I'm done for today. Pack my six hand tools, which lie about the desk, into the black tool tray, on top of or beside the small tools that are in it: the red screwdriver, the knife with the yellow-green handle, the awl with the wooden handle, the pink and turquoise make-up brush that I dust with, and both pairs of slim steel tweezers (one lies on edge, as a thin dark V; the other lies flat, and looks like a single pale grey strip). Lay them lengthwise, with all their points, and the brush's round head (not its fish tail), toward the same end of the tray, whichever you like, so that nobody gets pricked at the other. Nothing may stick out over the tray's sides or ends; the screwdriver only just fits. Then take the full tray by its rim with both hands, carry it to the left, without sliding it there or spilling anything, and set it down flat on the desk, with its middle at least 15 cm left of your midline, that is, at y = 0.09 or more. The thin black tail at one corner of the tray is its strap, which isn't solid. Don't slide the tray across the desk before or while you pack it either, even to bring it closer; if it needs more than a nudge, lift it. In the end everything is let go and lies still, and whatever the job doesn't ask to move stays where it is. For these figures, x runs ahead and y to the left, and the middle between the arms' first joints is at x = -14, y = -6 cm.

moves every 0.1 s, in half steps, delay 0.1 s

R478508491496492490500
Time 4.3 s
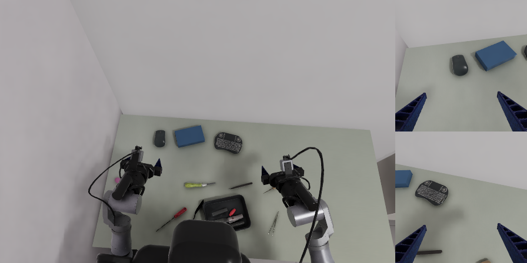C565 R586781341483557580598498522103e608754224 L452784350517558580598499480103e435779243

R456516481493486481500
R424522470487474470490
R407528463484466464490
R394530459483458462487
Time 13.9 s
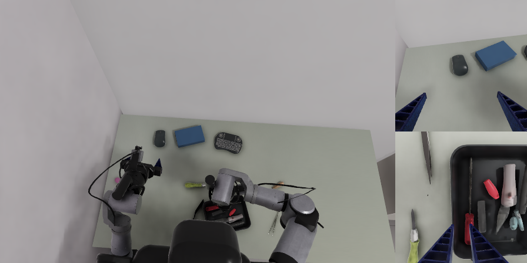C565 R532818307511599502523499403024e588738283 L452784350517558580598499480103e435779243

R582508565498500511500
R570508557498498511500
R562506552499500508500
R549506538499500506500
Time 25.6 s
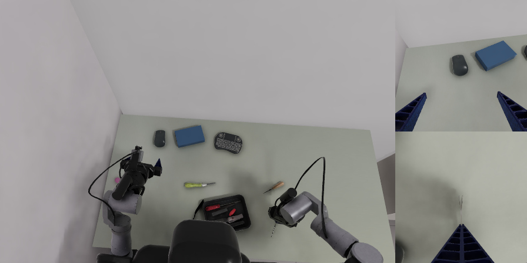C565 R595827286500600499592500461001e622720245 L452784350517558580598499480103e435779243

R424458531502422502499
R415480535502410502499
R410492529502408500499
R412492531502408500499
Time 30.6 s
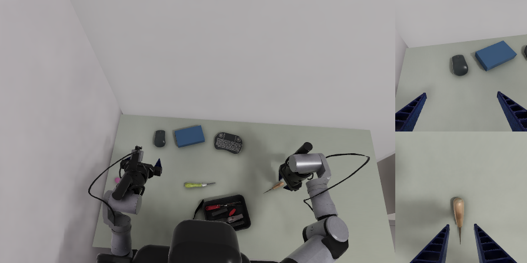C565 R605821327500600500545500411037e607735268 L452784350517558580598499480103e435779243

R496498503
R496498503
R496498503
R496498503
R496498503
hold
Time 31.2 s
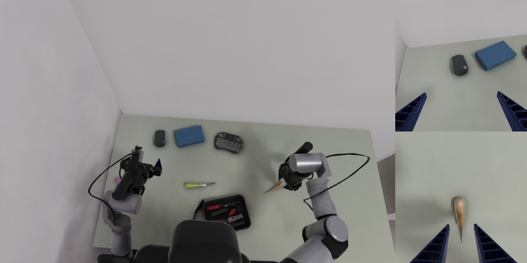C565 R604821328500600500545500411037e607735268 L452784350517558580598499480103e435779243

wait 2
R500520502
R503540504500498500500
R506548499
R508546499
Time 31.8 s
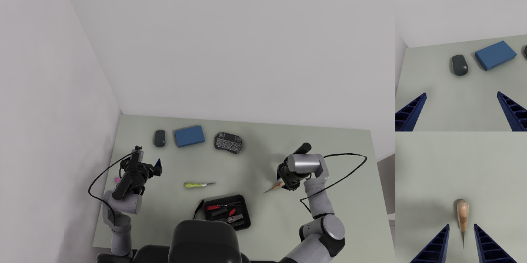C565 R604825329499600500546501411037e605737269 L452784350517558580598499480103e435779243

R506536499
R506528497
R504514497500500498462
R504506497500500498462
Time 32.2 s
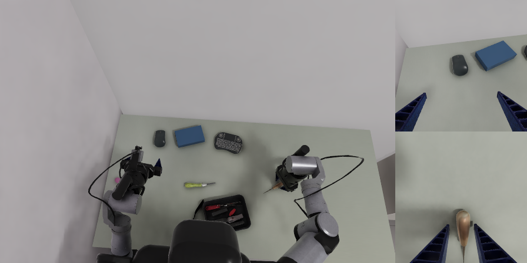C565 R604832329499600500545501411037e602740271 L452784350517558580598499480103e435779243

R504504497500498498477
R505504495500500498483
R503504495500500500483
R505504495500500500483
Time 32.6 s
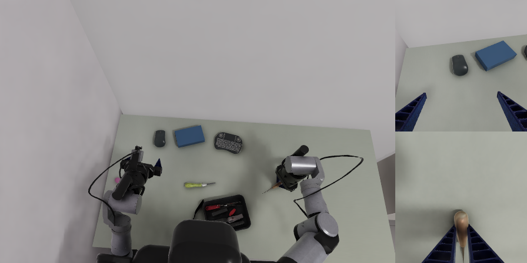C565 R604832329500600500546501411017e602740271 L452784350517558580598499480103e435779243

R503504495
R503502495
R503502495
R502502498
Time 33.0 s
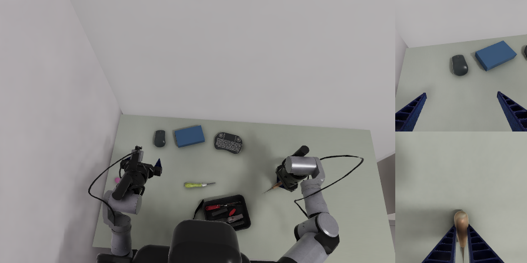C565 R604832329499600501546501411017e602740270 L452784350517558580598499480103e435779243

R502502498
R502502498
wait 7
R500480498
R499456496498498500490
R474440488500470500490
R448436478502446500490
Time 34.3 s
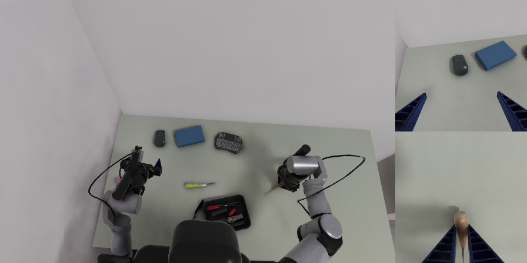C565 R605828327500600499546499411017e604738269 L452784350517558580598499480103e435779243

R423460462502424502490
R415484451500410502490
R409496444498406500490
R412494446500408500490
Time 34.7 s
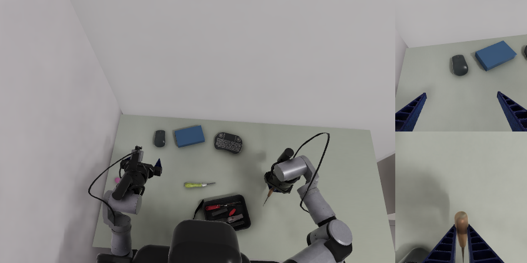C565 R592820320500600500584500446017e610735264 L452784350517558580598499480103e435779243

R412494446500408500490
R412494446500408500490e494514499
R410494446500406502490e489516506
R410494446500408502490
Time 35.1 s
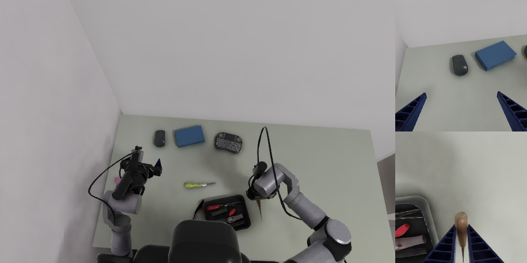C565 R572819308501600500598499520017e609736264 L452784350517558580598499480103e435779243

R412492446500408500490
R408492449500406502490
R412492448500408502490
R414492448500410500490
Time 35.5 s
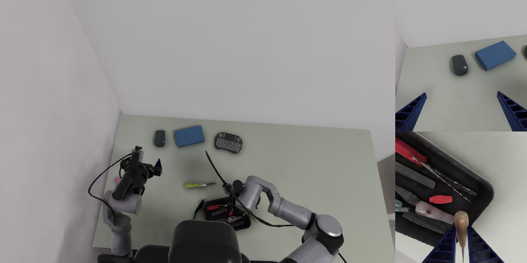C565 R554819297500600500563500578017e605739268 L452784350517558580598499480103e435779243

R421492452500418500490
R428494457500424502490e457494546
R437498464500432500490e459490545
R444502467502440500490
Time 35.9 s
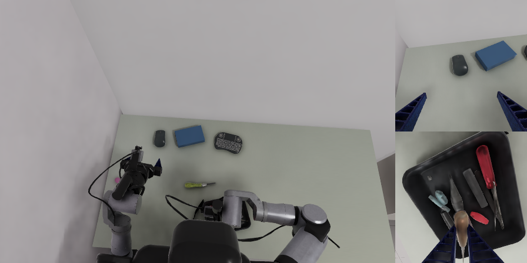C565 R540818289500600499515501599017e597741275 L452784350517558580598499480103e435779243

R461518476502458500490
R475530482500470500490
R488532492500486500490e486498511
R497528496e493494507
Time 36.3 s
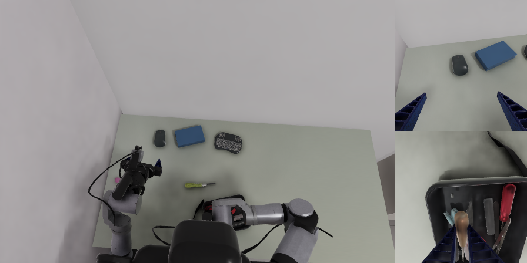C565 R530822283500600500481500598017e590743279 L452784350517558580598499480103e435779243

R503514504
hold
hold
hold
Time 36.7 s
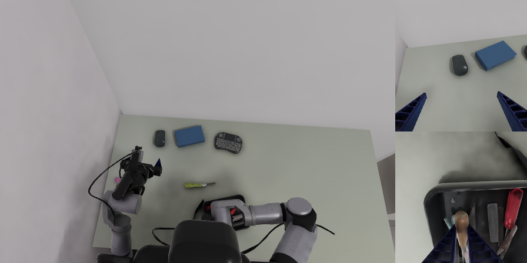C565 R530825283500600500481500598017e589742280 L452784350517558580598499480103e435779243

hold
R500498500500500500514 L491510493494494499496
R500498500500500500510 L484520489489488496500
R500498500500500500507 L475530484485478492490e478496500
L466540477481472493492e470494501
R504476501500504500500 L461548472479470495487
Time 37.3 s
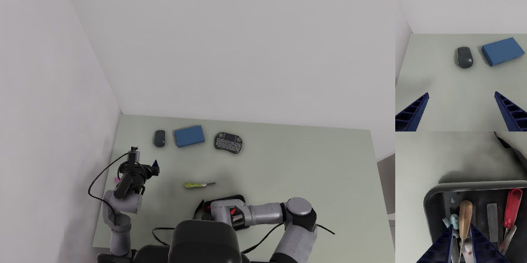C565 R530825283500600500480500598026e589742280 L448788348512563577599494490096e434779243

R511454502498506500500 L460552470477466494490
R545456513499534504500e554454485 L460554468479464493486e492498501
R580468519499562508500e590448454 L459550470481462495491e480496501
R603480521497574507500 L456554469482462499486
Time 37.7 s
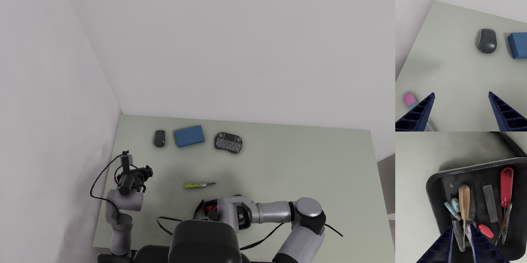C565 R537818284498600499499501600026e597736277 L438799341494575566597490521077e433779243

R609490518495580509500 L459552470484460499490
R615496523495584507500 L460554468486460498486e494498499
R619496522493584505500 L460552468488460500491e482496501
R617496523491584506500 L458552469488462504487
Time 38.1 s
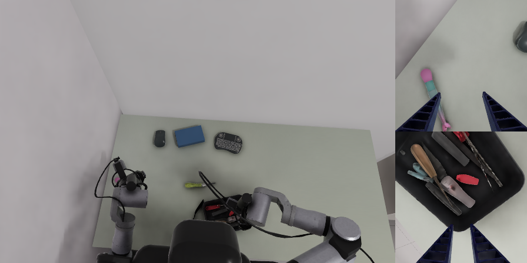C565 R560816288491600498555507583026e615724261 L429810335477582553586492550060e433779243

R617496523489582506500 L462550470490462504491
R605496523490572504495 L469544473494466503490e490498502
R595498521490564504495e512482463 L474538478497472505494e476496504
R571498514492550503500e508494474 L477528482495480505493
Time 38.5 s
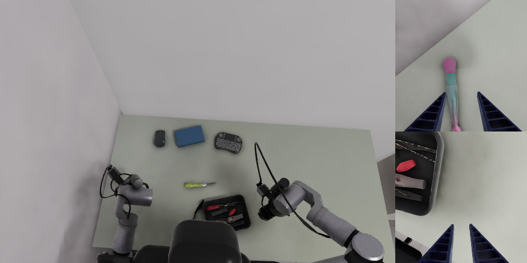C565 R582814292485599496590515541023e621714250 L421819329462583541570496572046e433779243

R559498512494538501500 L483522485496484503500
R529500505498520500500 L491510495500490502500
R512502502500506500500 L498504498e488498504
Le487496504
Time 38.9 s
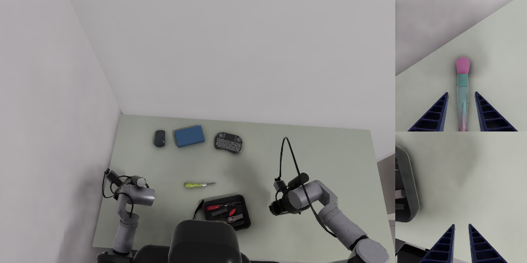C565 R591814294483598497597517519022e622713247 L418823327457583535562499578040e432778243

hold
hold
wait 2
L497508507
L494514511
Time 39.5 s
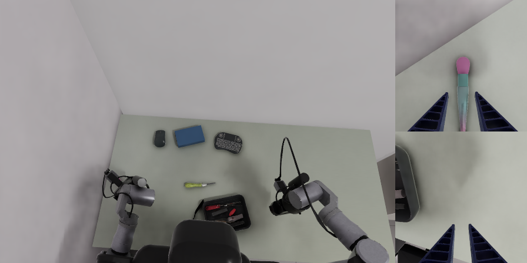C565 R591814294483598496596518519022e622713247 L418823327457583535562499578040e431778243

L493528507
L496540503e478494500
L498538498e474494500
L496528499
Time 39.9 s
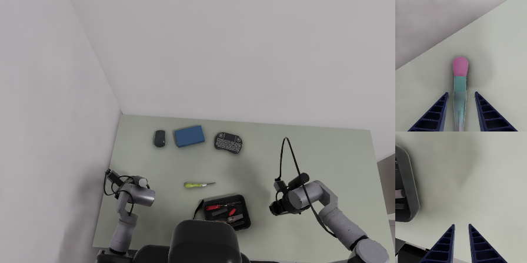C565 R591814293483598496596518519022e622713247 L417829328457583536562499579040e429778244

L500516498498500500460
L500506498498500500460
L500502500500500500475
L500502500500500500481
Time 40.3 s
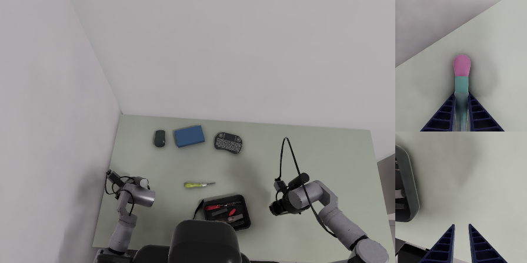C565 R591814293483598496596518519022e622713247 L417831328456583535562500578019e428777244

L500502500500500500481
L500502500500500500481
L500476500
L500448500
L499438504
L499444504e483492517
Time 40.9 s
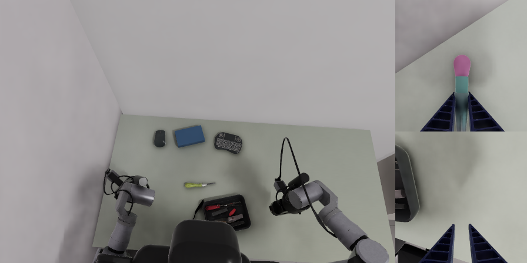C565 R591814293483598496596518519022e622713247 L417825328456583534562500578019e427777245

L498468502e484494511
L499488504
hold
hold
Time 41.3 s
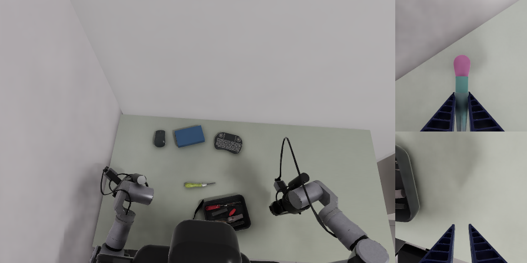C565 R591814293483598496596518519022e622713247 L417820328457583535562499578019e425776247

hold
L513498508502506500490e499500504
L552494532503520495490e503498516
L606484563507540491490e506496535
L656474583511560490490e511492551
L703466583514576489490e512486561
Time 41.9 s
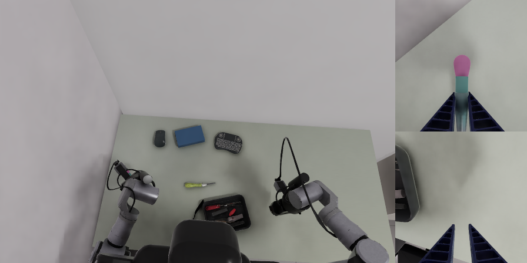C565 R591814293483598496596518519022e622713247 L433818337469583546577494563019e426775252

L739456567514586489490e516480572
L760450537515594491490e520474580
L768448501517600495490e522466582
L757456459516604499490e522460582
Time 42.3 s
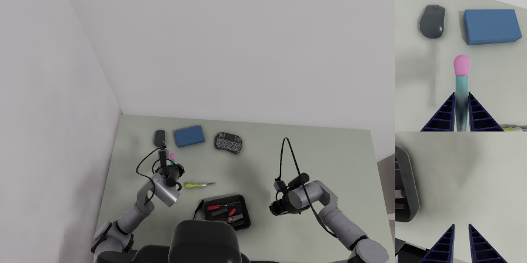C565 R591814293483598496596518519022e622713247 L477810348506580560598484512019e429772265

L730470421515602504490e524452581
L691488393513596508490e525446577
L648508378510590512490e524444571
L603524379509580515490e525442563
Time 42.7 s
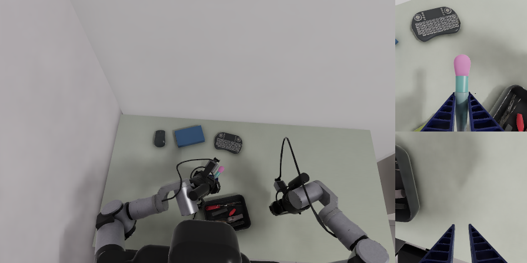C565 R591814293483598496596518519022e622713247 L530805329550575544574488434019e434761283

L563534390507570515490e521442555
L529542406505560515490e518444546
L506542430503546516490e517448538
L491536449502534514490e515458530
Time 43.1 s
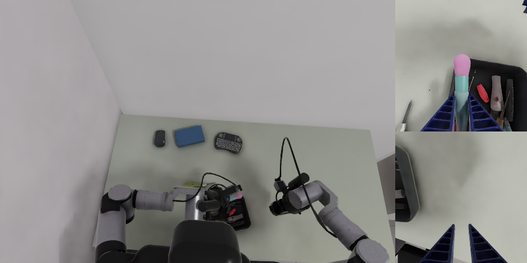C565 R591814293483598496596518519022e622713247 L543812307558579519535496406019e438750294

L488526467504526510490e510468521
L491516483501514508490e506482511
L497506496e505492503
hold
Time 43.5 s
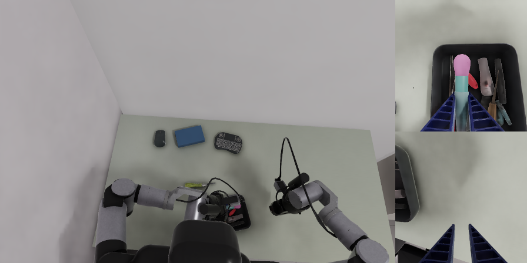C565 R591814293483598496596518519022e622713247 L541817300555583511521499402019e440744297

hold
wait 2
L505514503
L507528507500502498490
L503536506
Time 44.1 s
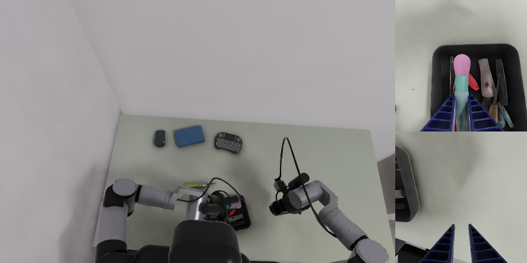C565 R591814293483598496596518519022e622713247 L542818301555583510520499402019e441744297

L500536502
L500530498
L498524500
L500512500
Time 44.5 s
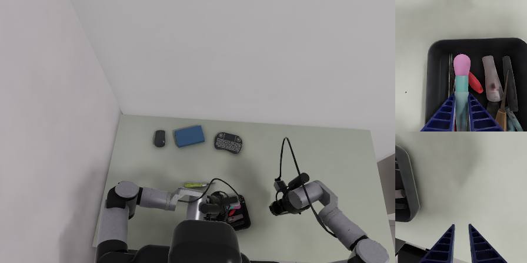C565 R591814293483598496596518519022e622713247 L542824301555583510520499402019e442747296

hold
hold
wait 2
L500500500500500500514
L500500500500500500510
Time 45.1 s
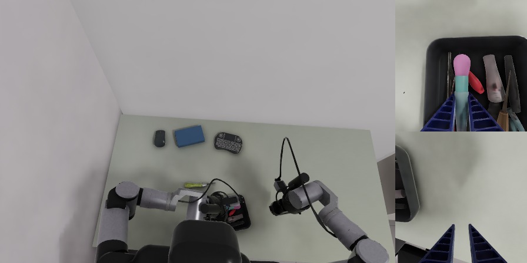C565 R591814293483598496596518519022e622713247 L542826301555583510519499402019e442748295

L500500500500500500507
hold
hold
hold
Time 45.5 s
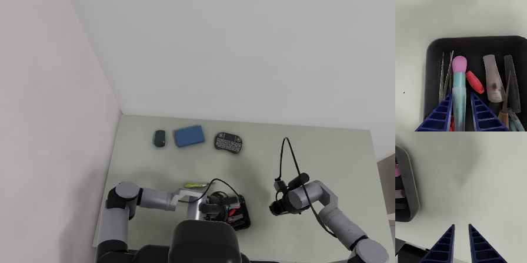C565 R591814293483598496596518519022e622713247 L542826301555583510519499402028e442748295

L498478502
L498454502
L474446525501504506500
L446452542500508512500
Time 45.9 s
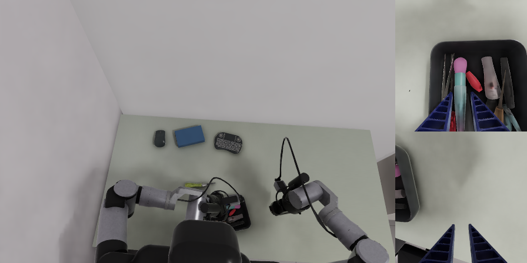C565 R591814293483598496596518519022e622713247 L541821302554584509519499402028e440744297

L424478564501508516500
L416500569501508518500
L409512574499506520504
L411512572499508520500
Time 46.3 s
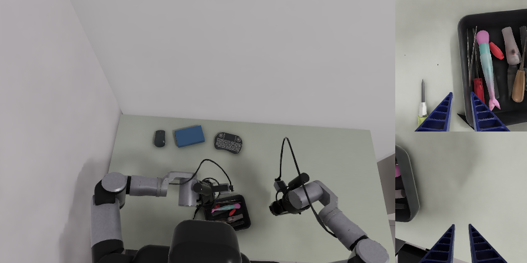C565 R591814293483598496596518519022e622713247 L525817313544590505512500401029e434734301

L420512566499506518500
L428510557498506514500
L445506544498504511500
L457504536499502508500
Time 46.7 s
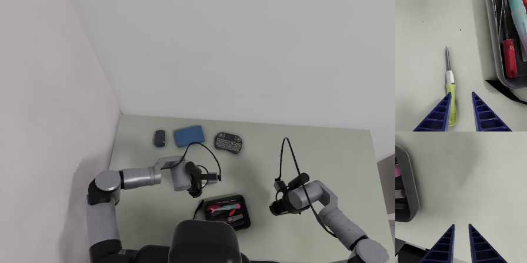C565 R591814293483598496596518519022e622713247 L511820324535594502506500400031e431730302

L481500519
L493500507
hold
hold
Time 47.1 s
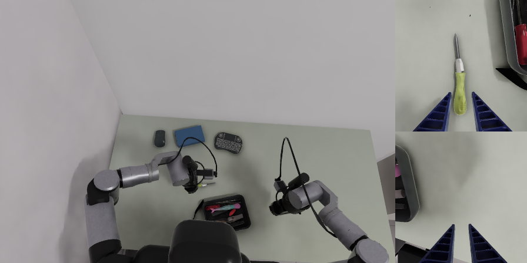C565 R591814293483598496596518519022e622713247 L505821328531595501505499400031e430729302

L498518502
L499538504500502500500
L496546503
L496544503
L498534500
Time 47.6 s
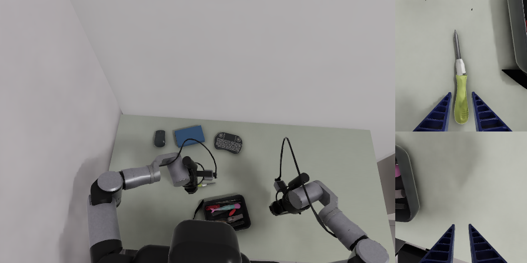C565 R591814293483598496596518519022e622713247 L505826329531595501504500400031e431732301

L498528500
L500514502500502500468
L498506500500502502468
L500500500500500500482
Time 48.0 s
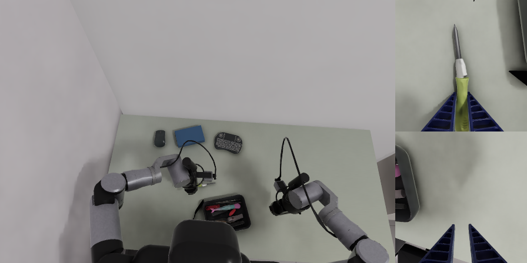C565 R591814293483598496596518519022e622713247 L505832329531595501504500400018e433735300

L500500498500500500485
L500500500500500500485
L500500500500500500485
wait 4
L500478500
L500456498
L519440483500496500490
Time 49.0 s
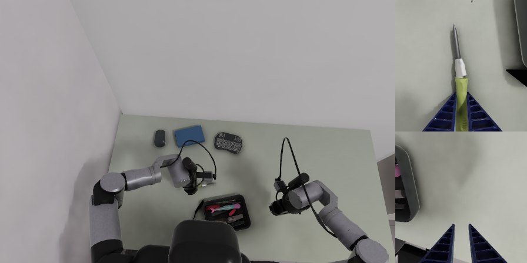C565 R591814293483598496596518519022e622713247 L505829328531595500503499400016e433734301

L536438459
L558456435502496500490
L566478422502492500490
L570490409500494500490
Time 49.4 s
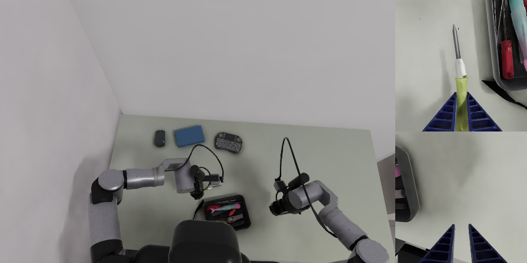C565 R591814293483598496596518519022e622713247 L511820322530595503509500400016e433729302

L565492418500492500490
L560492425500494500490
L555492430500494500490
L547504443500494500490
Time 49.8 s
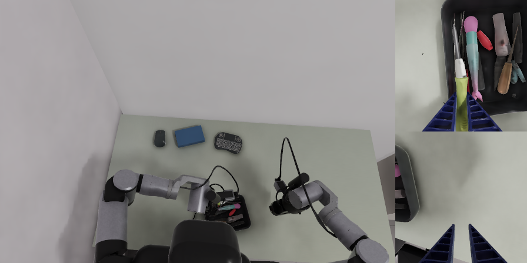C565 R591814293483598496596518519022e622713247 L527818303530595504516499401016e445732303

L540514451500496500490
L523528470
L511538484
L503536495
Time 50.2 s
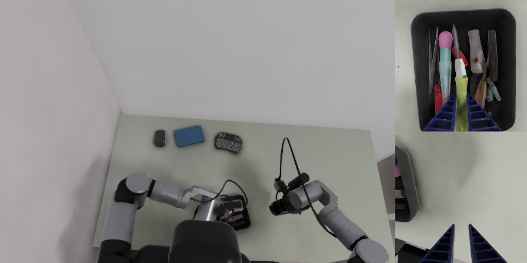C565 R591814293483598496596518519022e622713247 L534820294531595505518499402016e453735301

L502530498
L500516502
L500506500
hold
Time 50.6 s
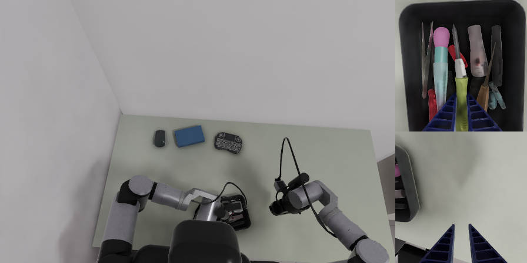C565 R591814293483598496596518519022e622713247 L534826293530595505519499402016e454739300

hold
L500500500500498500514
L500500500500498500513
L500500500500500500510
